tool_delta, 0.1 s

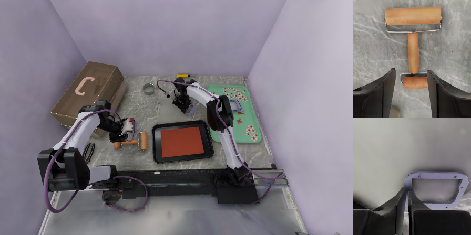R 68 847 544, -17 98 8, 49 1 87, 7. L -254 750 324, 53 85 3, 8 -1 -100, 46. Camera 862, 2 86 50, 100 -2 0

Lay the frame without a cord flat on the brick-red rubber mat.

R504500482500500500493 L500500500500500500501
